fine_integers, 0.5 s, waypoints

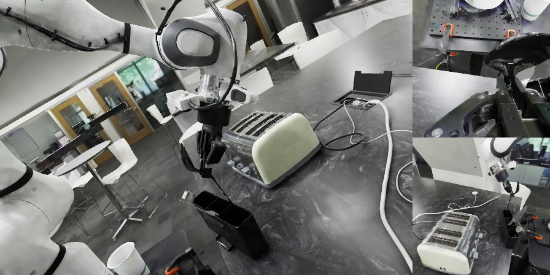R 361 14 262, -62 5 -78, -3 100 9, 14. Camera 333 -548 505, 12 95 -30, 83 -26 -49
36086,1366,26203,789,-24661,-993,1358

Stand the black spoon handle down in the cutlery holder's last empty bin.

36083,1459,18305,787,-25058,-1023,6
